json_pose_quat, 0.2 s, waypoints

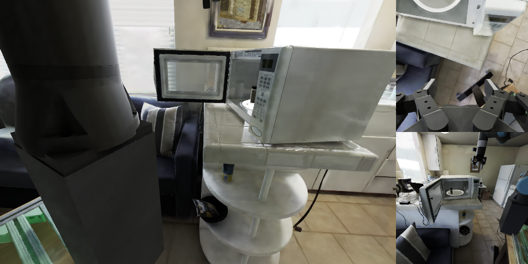R 404 -5 1001, 10 -10 -99, -70 -71 0, 72. Camera -123 -258 857, 80 42 -43, 48 -88 4
{"arm": {"position": [0.404, -0.005, 1.001], "rotation": [0.027, 0.923, -0.379, 0.065], "gripper": 0.072}}

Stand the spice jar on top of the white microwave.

{"arm": {"position": [0.493, -0.011, 0.924], "rotation": [0.073, 0.899, -0.402, 0.155]}}
